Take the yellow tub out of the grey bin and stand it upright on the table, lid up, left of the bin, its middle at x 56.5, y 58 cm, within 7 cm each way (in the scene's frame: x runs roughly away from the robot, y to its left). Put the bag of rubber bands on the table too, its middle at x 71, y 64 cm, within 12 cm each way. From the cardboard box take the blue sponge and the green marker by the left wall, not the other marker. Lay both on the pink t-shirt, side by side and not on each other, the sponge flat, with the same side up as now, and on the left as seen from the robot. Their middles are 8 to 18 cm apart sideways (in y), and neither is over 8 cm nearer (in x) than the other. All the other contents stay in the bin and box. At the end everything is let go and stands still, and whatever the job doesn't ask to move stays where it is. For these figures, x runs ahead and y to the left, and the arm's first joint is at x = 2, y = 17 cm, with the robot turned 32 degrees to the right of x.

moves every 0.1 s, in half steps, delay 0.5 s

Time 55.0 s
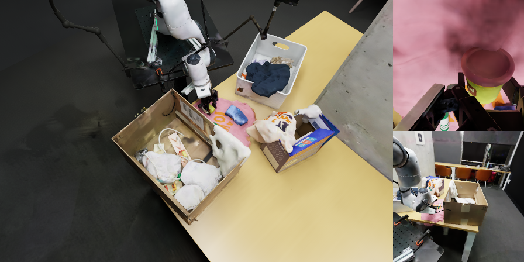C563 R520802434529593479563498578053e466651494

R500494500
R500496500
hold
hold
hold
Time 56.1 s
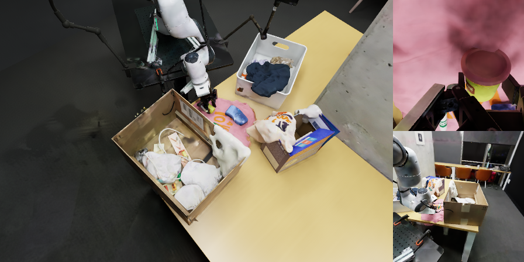C563 R519800435530593478562499579053e464650494

R500472500501502502460
R500434503501500502490
R498400507501498502490
R501360523503486503490
R500332540505476506490
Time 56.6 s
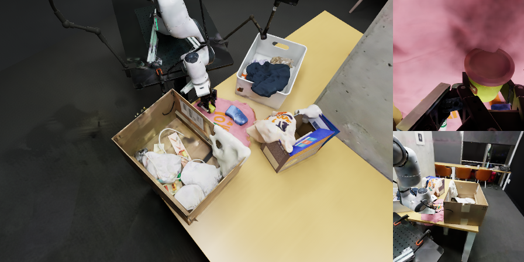C563 R519800435530593478562499579043e464650494

R495326552505468509490
R486330557505464512490
R481368548502468509490
R482402537499476508490
R484446522498484504490
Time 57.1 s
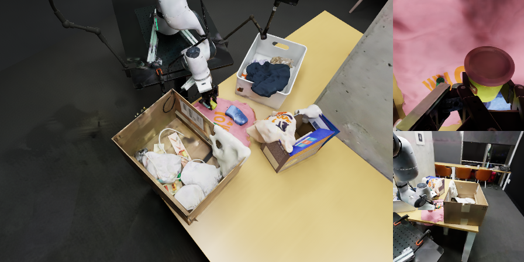C563 R521789436530593480558498581043e462641499

R492472509498492501490
R497484500
R502488493
R502486487
R504484486
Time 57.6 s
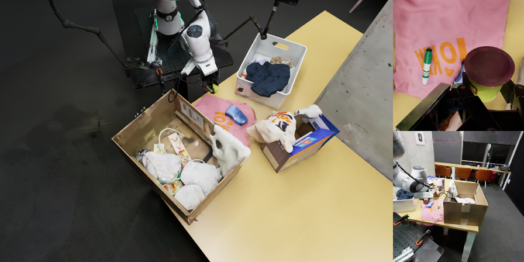C563 R521764444528595489544498590043e452623515

R502486487
R504488489
R503492492
R503496495
R503498495
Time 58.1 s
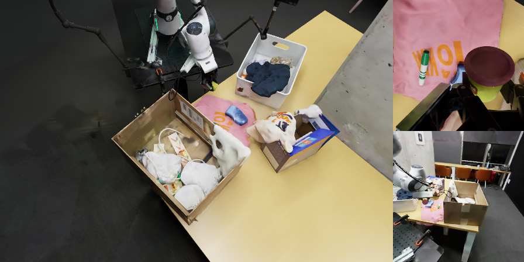C563 R520762446527596490542498591043e451621517

R502500496
R502500496
hold
hold
hold
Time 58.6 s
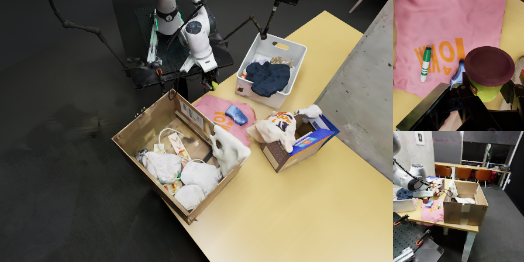C563 R520761445528595489541498591043e450621518

hold
R506504513502494499490
R508506527502488499490
R518510566507474499490
R525516601511462498490
R533520641516450497490
R538522664517440495490
R541522680520434496490
R542520684522432494490
R544514683519432494490
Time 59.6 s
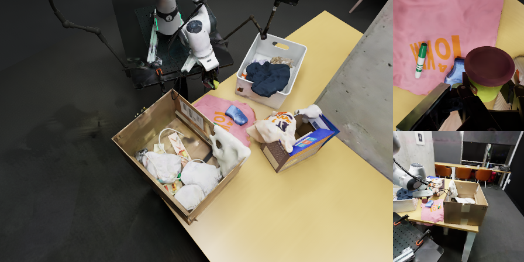C563 R522760449529595492534498594043e449621518

R544508680516430497490
R542498678511430501490
R540490678507430505490
R534478675499432508490
R530470671495432512490
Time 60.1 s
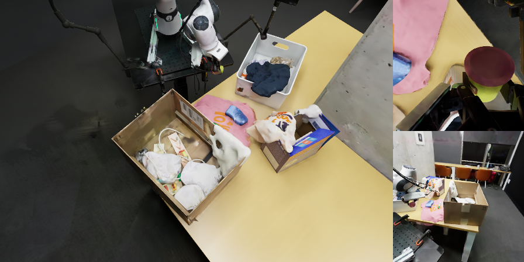C563 R529764479529595514496486599043e445620519

R523458666486434518490
R517452656479434521490
R511444645470438526490
R505438636464442529490
R507432627457446530490
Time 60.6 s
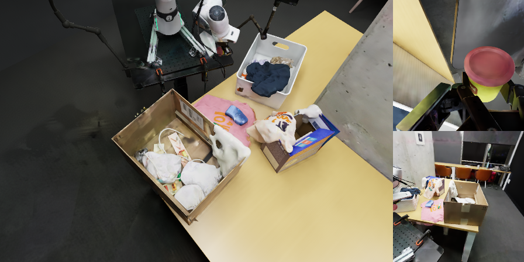C563 R538762514518593533456477587043e447619521

R515426620453448528490
R536428604449450524490
R556432594448450519490
R579448575445452513490
R593462560444454509490
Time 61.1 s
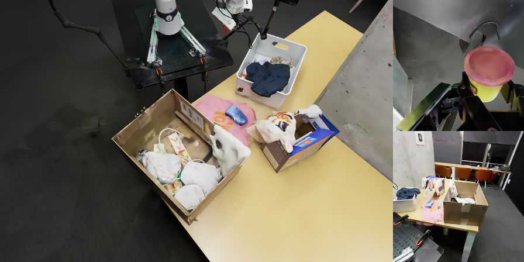C563 R542751549492596529426475562043e455613532

R607480539446460505490
R615494524448460501490
R632512504446458497490
R644526494445458495490
R659544480444458491490
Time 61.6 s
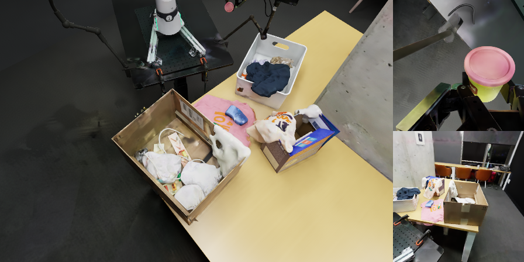C563 R545741573473596499411475539043e465608550

R673560470444458488490
R684574458446458484490
R690582453447458482490
R694584452449458481490
R698582456447458480490
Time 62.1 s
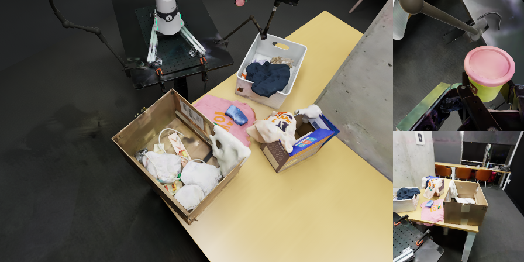C563 R560742580476591468404482522043e478612587

R701580459447456480490
R703578465449454478490
R701582465452456478490
R699584466455458476490
R681588461463466476490
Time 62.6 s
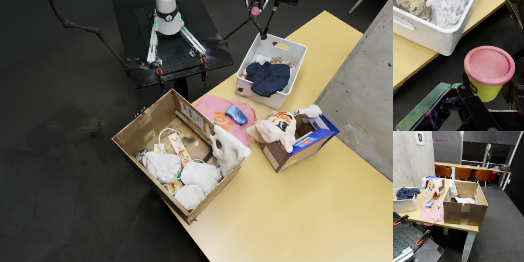C563 R584758572493579438400493502043e492635615

R666592458470472478490
R637582462481480482490
R618568468490484482490
R597544484495488483490
R584524498500490484490
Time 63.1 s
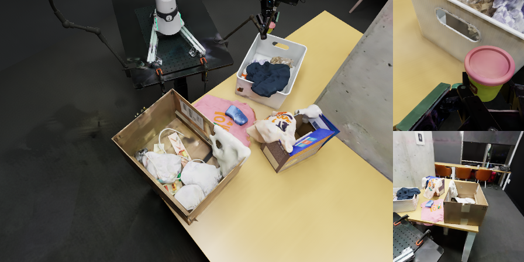C563 R610776562514558420402496480043e505667626

R572504512502492485490e531518462
R565492520502494485490e526500469
R559482525504494483490
R552476526505496485490
R548470527504496486490
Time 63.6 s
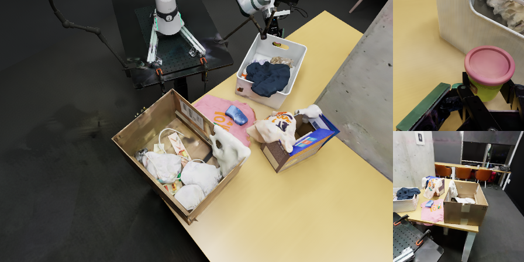C563 R624795549522549416404495472043e514691620

R546470528504496486490
R544470528504496486490
R544470525504498486490
R537472521504498489490
R526476512503500492490
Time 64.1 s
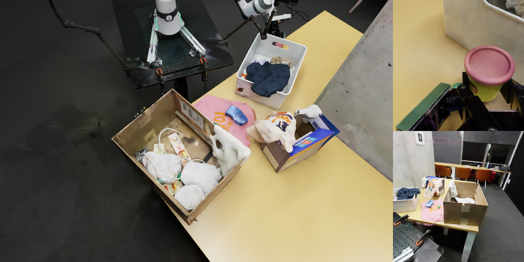C563 R627799548524548416404496471043e517695617

R512482505
R503490500
R496498498
R494502500
R492504499
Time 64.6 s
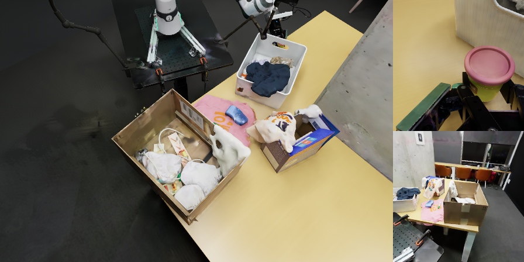C563 R631797551527548417405500469043e518694616

R492504499
R492504499
R493502498
R494502500
R494500500
R497498500
hold
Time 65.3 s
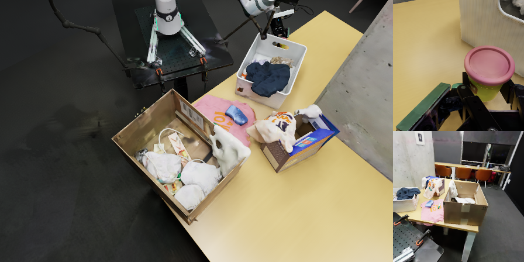C563 R633795551528548417405503469043e518693615

hold
hold
hold
hold
hold
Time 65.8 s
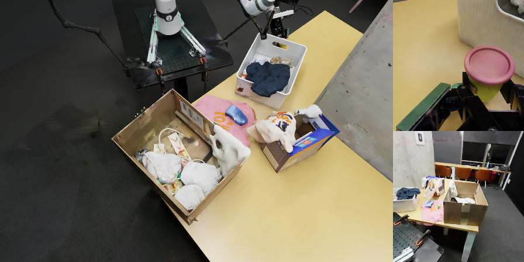C563 R632795551528548417405502470043e518693615

R500508500
R500520500
R500530500
R501542502
R503544503
R507542505e516522476
R510532505e517512474
R513522502
R514514501503500500530
R514510501503500500530
R514510504503500500530
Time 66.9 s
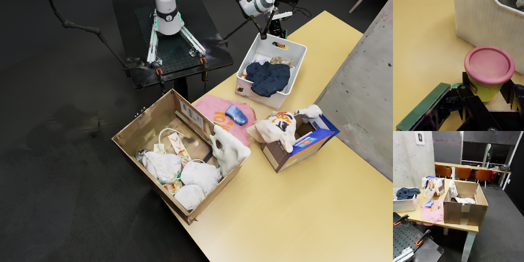C563 R631798551527548417405502470043e518695615

R511512506503500500522e514498480
R510512505503500500512e513498481
R505510503
R503504500
hold
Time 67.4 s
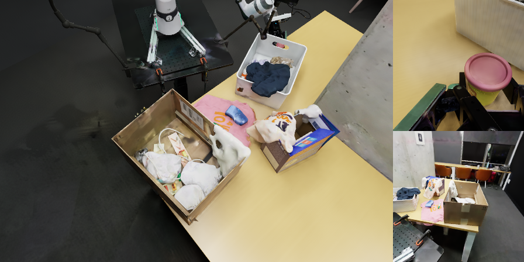C563 R631800551528547416405501469055e519695614

R497498503
R495498504
R496500501
R496500498
R496500498
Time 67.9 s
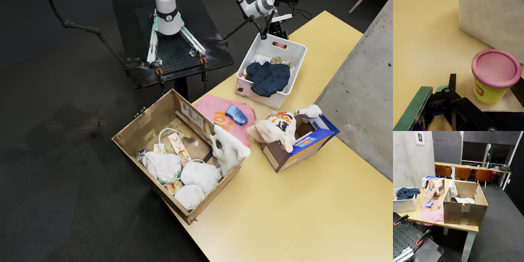C563 R633802551528548417405502469073e521696611

R496500498
R496500498
R496500498
R496500498
hold
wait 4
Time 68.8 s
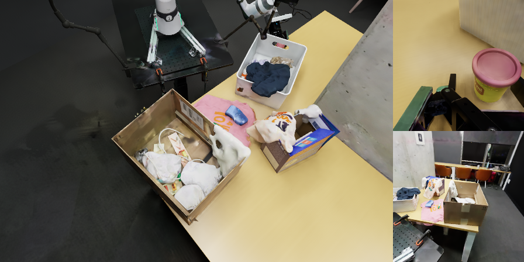C563 R632802551528548417405502469073e521695611

hold
hold
R502496499
R503496497
R498490507
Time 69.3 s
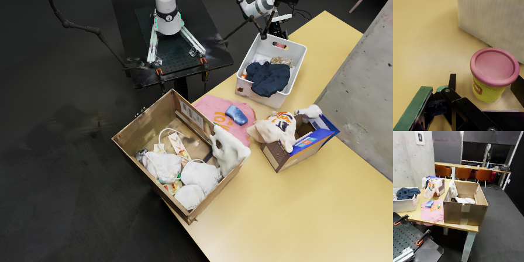C563 R632802551528548417405501469073e521695611

R493482517
R482462543502500499508
R470444563500500500508
R468422560505504503507
R466408546508508506500
R477390510515516514500
R483378480523522520500
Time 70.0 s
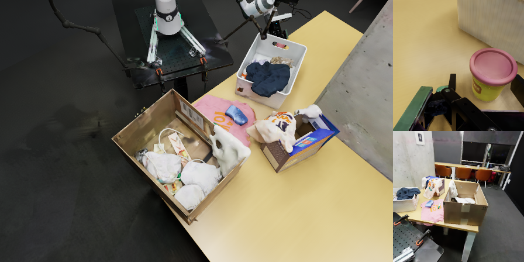C563 R632801553528548417405502469073e520693612

R491362460534526529494
R495352451543530534494
R498356440547528536491
R501364435550524536500
R506394425549516534483
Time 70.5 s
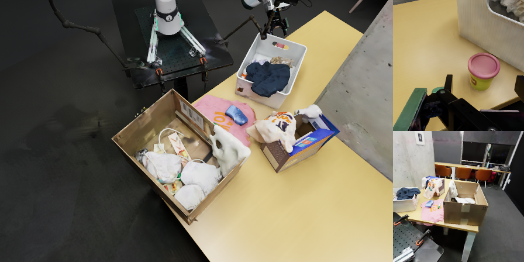C563 R629786562526550417404503472081e516680617

R510422417546508531486
R512458399544500528472
R515484383544494525483
R516502379541490522473
R519508379538488519482e536532407
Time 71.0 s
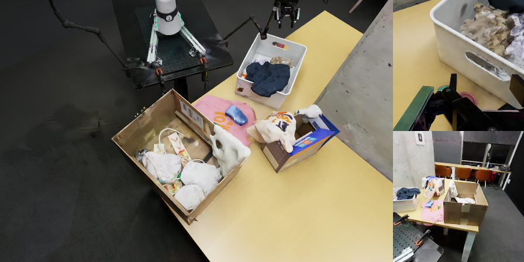C563 R628758549501568427401491489070e520658603

R520508411530488516487e531538433
R524506442523488511500
R526508478514488509500
R526514499508490506500
R525516507504492505500
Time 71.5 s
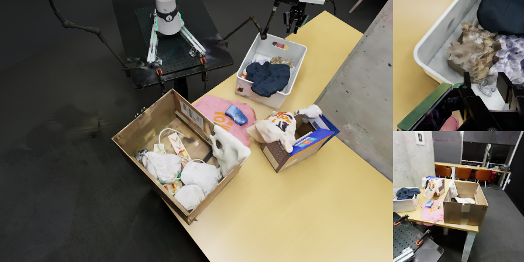C563 R628749526488583445403479488035e524650583

R525516507505494503500
R522514504505494503500
R521512503505494503500
R521508500503494500500
R521500497
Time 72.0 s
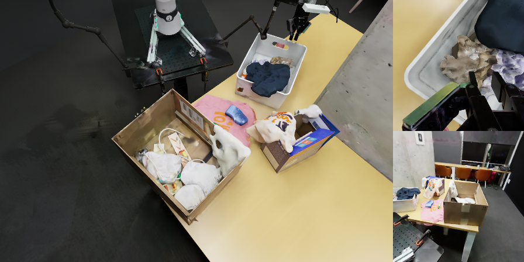C563 R627748515486587454405475483026e526651575

R518494500
R514488501
R507488499
R500492500
R496496498
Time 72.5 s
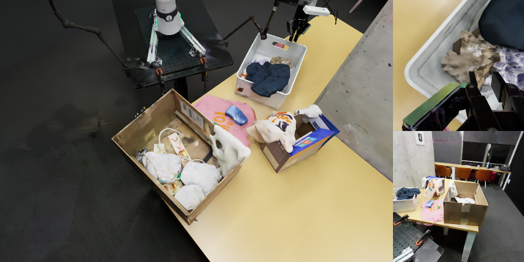C563 R628751516485588455405474481026e528654575

R494500500
R496500501
R494502502
R496502501
R496502501
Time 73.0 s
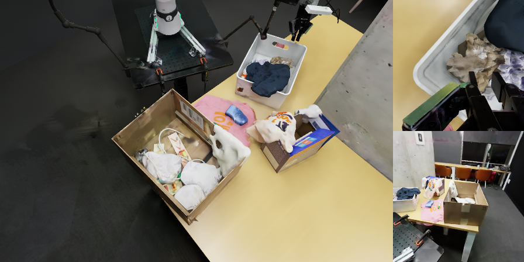C563 R631750516486588455405475479026e528655574

R496502501
R496502501
R496500501
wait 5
R497508497
R496518493
R493542483
R493562471500500500500
R492580464
R496592459
R501590465e520554493
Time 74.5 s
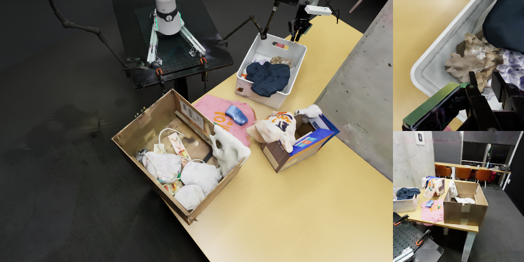C563 R630750516485588455406474480026e528655575

R506580471e519554494
R509570476
R511560479
R514556482
R514554482
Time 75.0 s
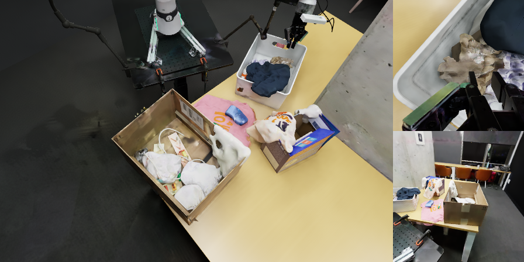C563 R626760511484588455406473481026e529658574

R515546484
R517540485
R519528488
R520520493
R522514494
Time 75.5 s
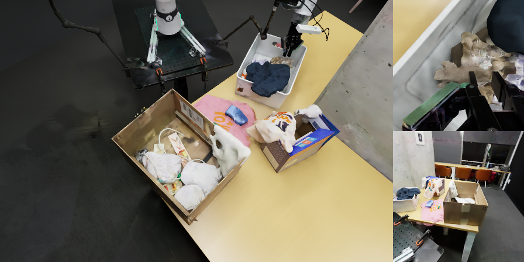C563 R624771508483588455406473482026e531664574

R522512494
R522512494503496497474
R520514493503496497474
R519514494502496499477e507526496
R512512495502498499487e504522499
